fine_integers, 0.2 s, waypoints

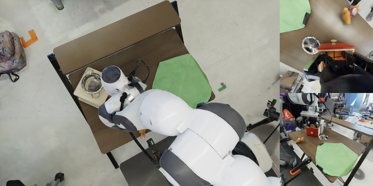R 585 183 61, -3 -3 -100, -60 80 -1, 58. Camera 279 238 1197, 25 -13 -96, -45 -89 0
58472,18308,6063,9763,-29514,270,5815

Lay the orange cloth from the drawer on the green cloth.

59241,19037,6104,10238,-29667,-2,1852
